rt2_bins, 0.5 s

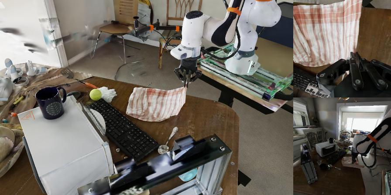R 438 -20 166, -1 1 -100, -56 83 2, 9. Camera 1186 575 791, -51 -61 -60, -77 63 1

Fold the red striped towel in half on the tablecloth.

0 156 86 138 128 128 128 255
